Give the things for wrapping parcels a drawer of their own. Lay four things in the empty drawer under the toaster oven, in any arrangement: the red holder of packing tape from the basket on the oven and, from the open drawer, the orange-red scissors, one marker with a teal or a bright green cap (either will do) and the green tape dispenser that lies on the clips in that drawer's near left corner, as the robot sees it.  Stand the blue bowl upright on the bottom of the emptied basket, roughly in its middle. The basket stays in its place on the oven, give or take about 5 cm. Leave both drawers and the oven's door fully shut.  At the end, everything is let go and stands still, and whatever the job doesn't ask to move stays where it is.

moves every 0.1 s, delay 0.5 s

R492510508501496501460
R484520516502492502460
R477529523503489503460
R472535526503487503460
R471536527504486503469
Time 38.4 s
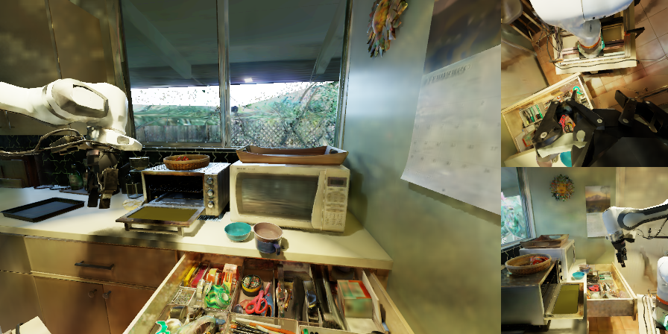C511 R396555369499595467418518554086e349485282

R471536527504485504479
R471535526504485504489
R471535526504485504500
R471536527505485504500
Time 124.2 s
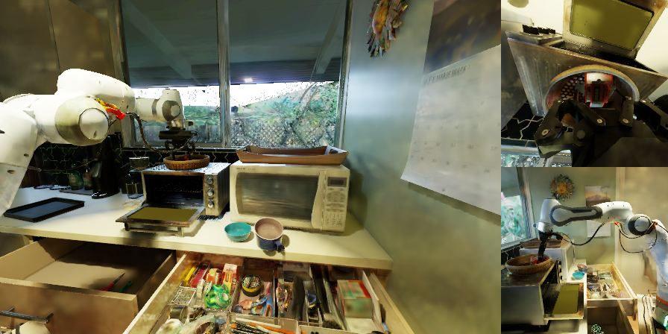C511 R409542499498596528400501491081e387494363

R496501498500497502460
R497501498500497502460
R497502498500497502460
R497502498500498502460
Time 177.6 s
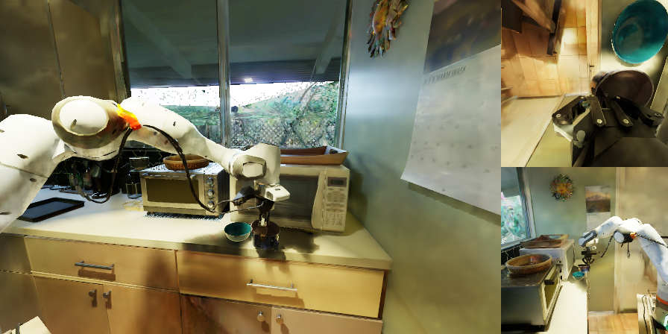C511 R512600409495600500520501598011e409503360

R502509500
R502509500
R501509500
R501507499
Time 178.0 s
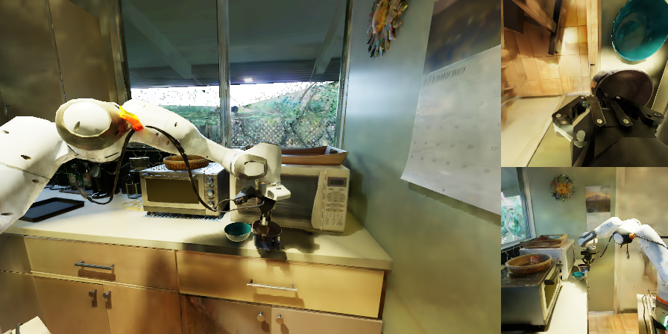C511 R513600409496600498521503598011e410504361

R501505498500501500490
R501503498
R501502497
R500502499501500500514
R499503500501500500508
R498504501501500501509
R498502502
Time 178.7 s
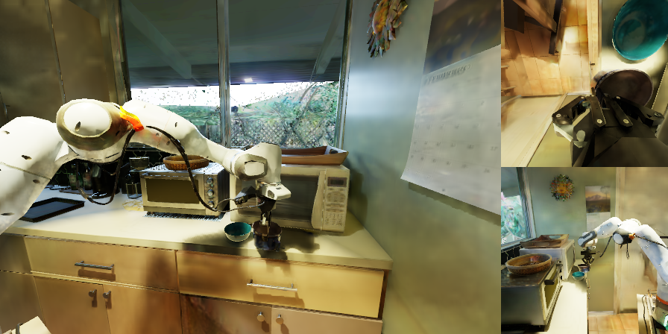C511 R514600408496600497522503598010e410504361

R499499503
R499497504
R499496504
R499496504
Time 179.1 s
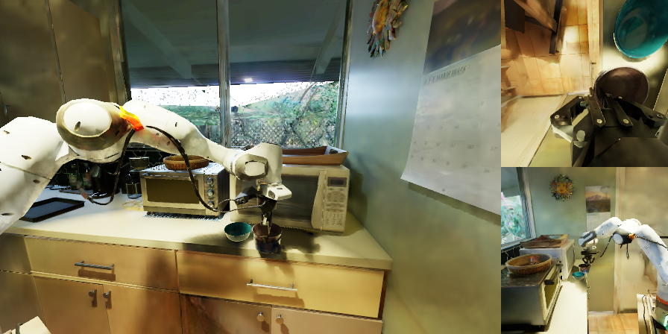C511 R514601407496600496522504597018e410504361

R499496504
R499496504
R499497503
R499498502
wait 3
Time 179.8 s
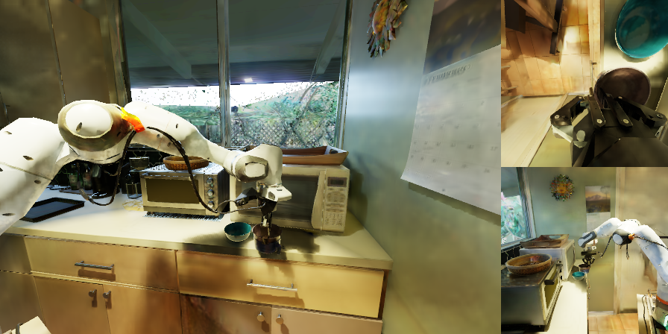C511 R514601408496600497522504597019e410504361

hold
hold
hold
hold
